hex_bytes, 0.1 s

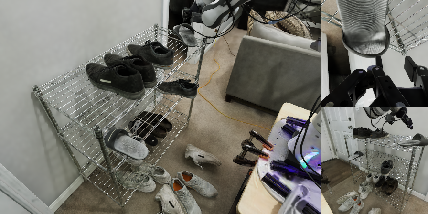R 166 387 1135, -30 70 64, -95 -22 -21, 39. Camera 659, 1 69 72, 100 -2 0

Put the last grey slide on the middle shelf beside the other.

8068018028008087FA8C5
